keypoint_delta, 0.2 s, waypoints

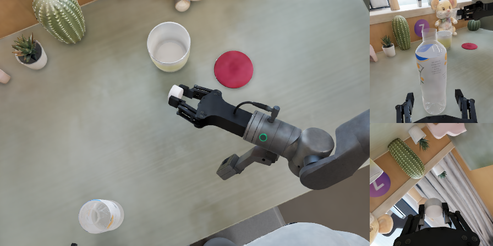R -10 842 204, -89 15 43, -43 -56 -71, 30. L -170 915 -80, 13 17 98, 99 0 -13, 72. Camera 1038, 0 98 18, 100 0 0

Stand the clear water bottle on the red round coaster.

R504504505483470477510504517 L500501500500499500500499500
